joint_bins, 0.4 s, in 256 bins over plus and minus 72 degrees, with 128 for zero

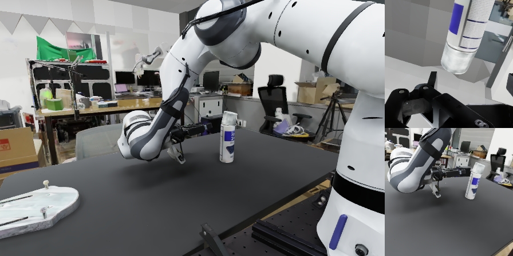R joints 9 64 23 -84 -83 50 140, 550 -13 170, -12 -98 18, 97 -15 -17, 88. Camera -125 439 358, 84 -48 -24, -49 -87 0

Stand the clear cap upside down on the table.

123 122 127 117 128 132 142 254
